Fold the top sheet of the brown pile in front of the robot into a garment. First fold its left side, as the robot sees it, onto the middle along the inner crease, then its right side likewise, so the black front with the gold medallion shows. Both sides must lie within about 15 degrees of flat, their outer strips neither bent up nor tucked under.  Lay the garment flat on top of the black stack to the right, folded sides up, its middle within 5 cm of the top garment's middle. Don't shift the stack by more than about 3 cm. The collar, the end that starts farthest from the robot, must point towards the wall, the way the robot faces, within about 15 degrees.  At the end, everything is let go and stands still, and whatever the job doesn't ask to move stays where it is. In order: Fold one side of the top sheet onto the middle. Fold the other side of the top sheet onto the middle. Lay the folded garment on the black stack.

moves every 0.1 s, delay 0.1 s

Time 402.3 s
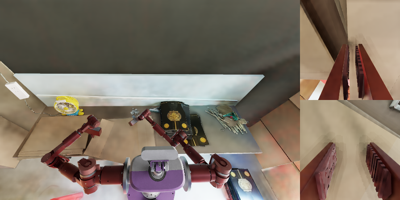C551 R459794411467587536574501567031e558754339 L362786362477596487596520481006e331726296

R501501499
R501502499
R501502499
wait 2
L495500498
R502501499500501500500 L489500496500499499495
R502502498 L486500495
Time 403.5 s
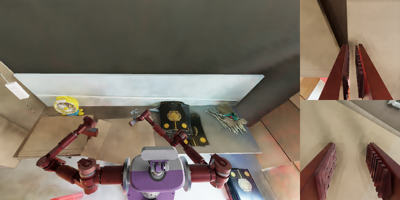C551 R459794410468587537576500565031e559755339 L355785359477596486596520483006e328723289

R501502498 L487498495501498502495
R501502498500502500500 L487499495
R502501498 L487499495500499501495
R501501498 L492499496
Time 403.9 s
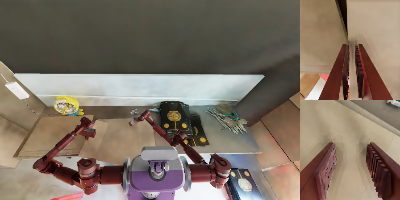C551 R460794410468587538577500564031e559755338 L349785356476596486596522486006e327721286

R501502499 L493496496500499504495
R502502499499501499500 L490493496501498506495
R502502498 L489493495501498506495
R501501498500501500500 L489493495501498506495
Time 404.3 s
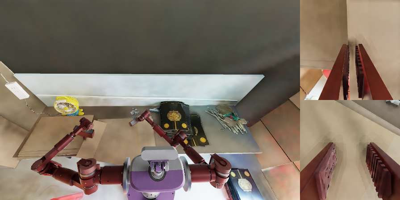C551 R460794410469587538577500563031e559755338 L345783355470595487595528488006e326720284

R502501498500502500500 L489492495501499506495
R502502498 L490493495501499506495e500503497
R501502498 L491492495501498507495e501505499
R502502498499501500500 L491492494500498508495
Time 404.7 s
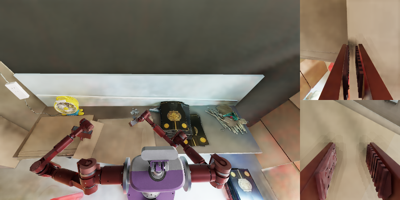C551 R461794409469587539579500562031e559756338 L340779352461591487592538491006e326719282

R502502498499502500500 L491491495501498508495
R502502498 L491492494501498508495
R501501498 L493493496501499506495
R501502499500501499500 L495492497501499507495
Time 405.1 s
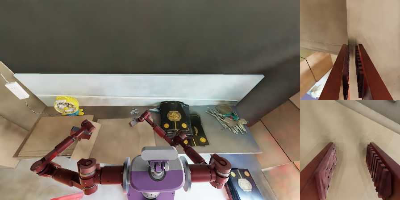C551 R461794409470587539580501561031e559756338 L337776350452586486588548494006e326720283

R502502499 L495491496500498509495
R501501498e503499503 L496492496500498508495
R501502498500501500500e503499504 L496493497501499507495
R502502500 L497494497501499506495
